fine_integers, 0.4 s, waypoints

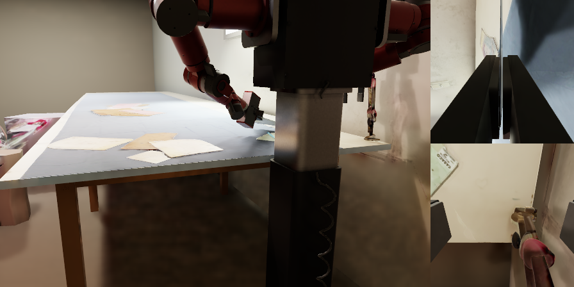R 298 -434 169, -3 -3 -100, 3 -100 3, 78. L 548 -116 74, 49 -76 -43, -23 36 -90, 1. Camera -811 572 273, 92 -32 -21, -32 -95 0
29805,-43443,16901,31066,521,-405,7797,54777,-11562,7399,-6877,23244,-14703,145

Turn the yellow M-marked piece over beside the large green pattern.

29805,-43443,16901,31066,521,-405,7678,54584,-11670,7026,-6984,23191,-14687,0
